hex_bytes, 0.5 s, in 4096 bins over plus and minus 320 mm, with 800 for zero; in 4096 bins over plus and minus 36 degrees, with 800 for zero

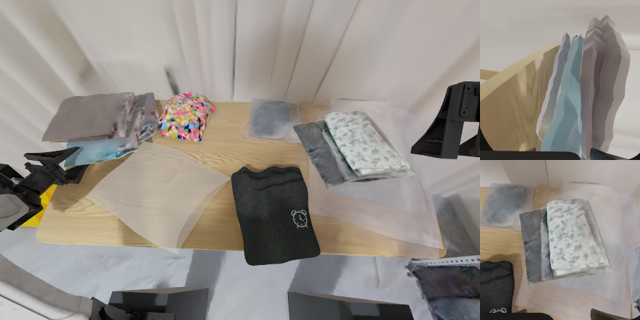R 345 268 191, 2 76 65, 100 0 -3, 73. L -512 514 342, 14 22 96, 1 -98 22, 64. Camera 571, 0 84 54, 100 0 0

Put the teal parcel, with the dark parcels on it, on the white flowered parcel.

80080080080080080001D7CF8097D160C780815C2E
